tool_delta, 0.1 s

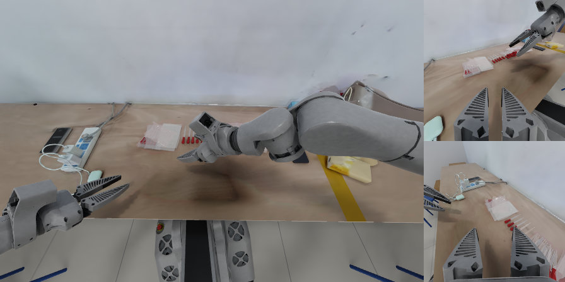R -94 436 262, -63 70 34, 48 0 88, 100. L -318 456 136, 46 62 63, 81 0 -59, 39. Base. Camera 566, -2 83 55, 100 2 0

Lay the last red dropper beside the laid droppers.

R496501496500500500502 L500500500500500500501 B500500500
